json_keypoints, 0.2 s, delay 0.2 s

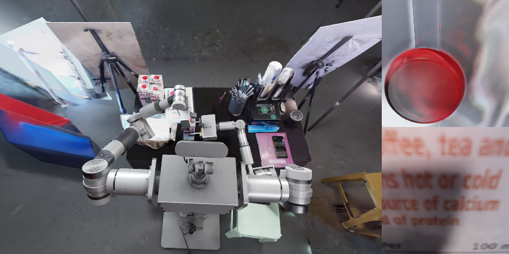R 410 41 158, -6 98 -19, 100 6 0, 63. L 411 55 237, 1 -13 -99, -100 -6 0, 79. Camera -199 33 1310, 48 0 -88, 4 -100 2
{"right": {"points": [416.7, -77.1, 180.2, 368.7, 38.3, 157.7, 451.3, 43.0, 157.8]}, "left": {"points": [410.3, 70.8, 355.8, 361.7, 51.8, 236.9, 460.8, 57.8, 236.9]}}

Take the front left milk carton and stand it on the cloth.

{"right": {"points": [412.3, -98.0, 176.9, 369.5, 18.0, 155.2, 442.9, 21.9, 155.5]}, "left": {"points": [422.4, 89.8, 413.3, 373.2, 69.1, 294.8, 472.8, 74.6, 294.5]}}
